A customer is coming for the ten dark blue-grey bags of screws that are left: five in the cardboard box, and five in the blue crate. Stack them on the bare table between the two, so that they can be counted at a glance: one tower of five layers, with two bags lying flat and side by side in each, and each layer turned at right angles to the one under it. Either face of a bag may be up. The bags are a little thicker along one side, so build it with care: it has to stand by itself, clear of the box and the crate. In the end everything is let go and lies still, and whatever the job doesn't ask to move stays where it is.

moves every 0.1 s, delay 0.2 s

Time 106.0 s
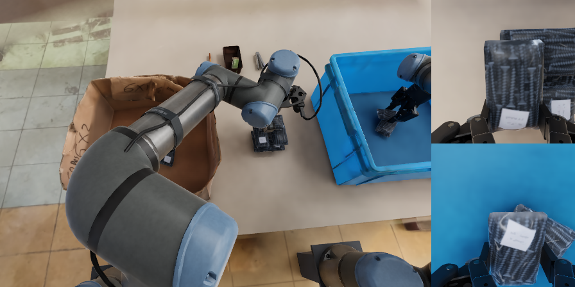C567 R673702363482597486483483403049 L544690345505600500509500400049

R501494500500500500460 L499494500
R501488501500500500460 L500488500
R501483501 L500482500
R501483501 L501481501
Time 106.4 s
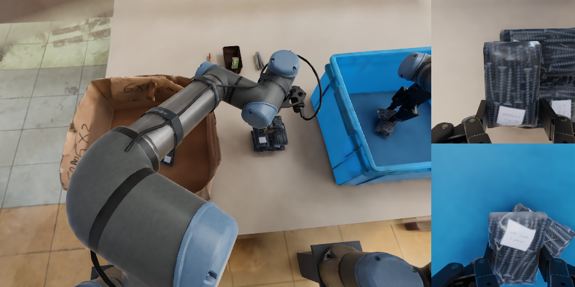C567 R673701363482597486483483403046 L544690345505600500509499400056

R500489500 L500487500
R500490500 L500489500500500500509
R500490500 L500489500500500500509
R501492500 L500490500500500500509
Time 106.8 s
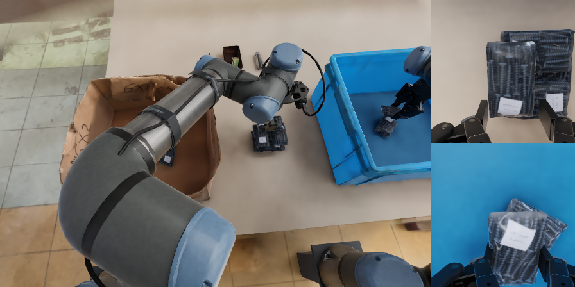C567 R673696363482597486483483403046 L544685345505600500509499400056

R501496501 L501494500
L500498500
hold
hold
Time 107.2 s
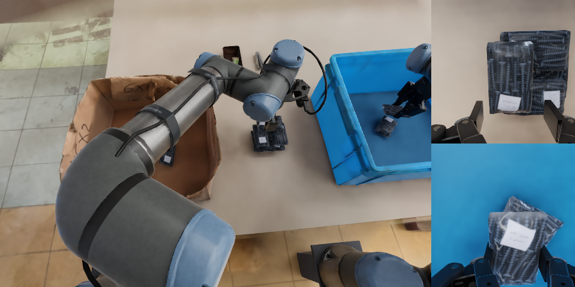C567 R673694363482597486483483403045 L544683345505600500509499400065

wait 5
L488488501500495500500
L456458501499484500500
L415423496499469501500
L386402484498459502500
L422435485499471501500
L426442475499472501500
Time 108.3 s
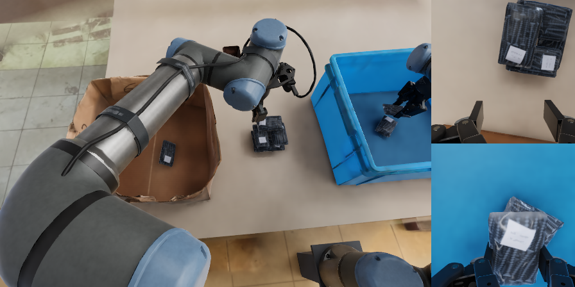C567 R673694363482597486483483403045 L524664344504600500533498406065

L432451469499473501500
L430449466499473501500
L469478483499487500500
L492496495500497500500
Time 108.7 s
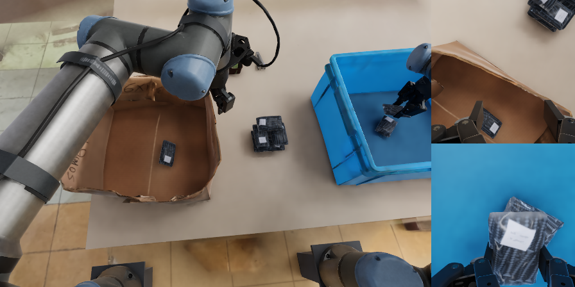C567 R673694363482597486483483403045 L495641334503600500566498425065

hold
hold
hold
hold
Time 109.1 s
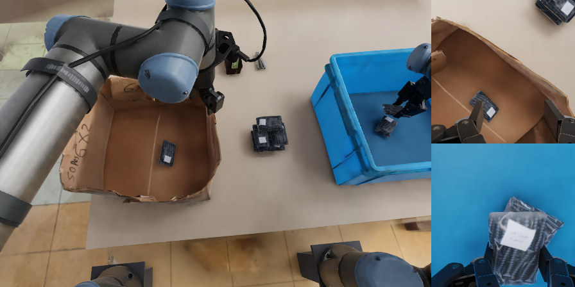C567 R673694363482597486483483403045 L490638331503600500571498430065

L496507502499498500500
L483525505499491501500
L465551508499483501500
L448573505500475501500
L437586498500471501500
L433589487500468501500
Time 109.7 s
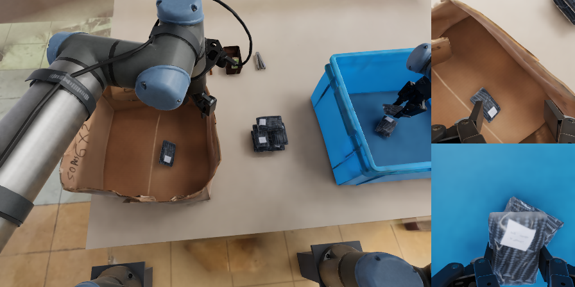C567 R673694363482597486483483403045 L482650333502600500580498440065

L435584478500468501500
L444573471499471501500
L457556471499477501500
L473535479500485501500
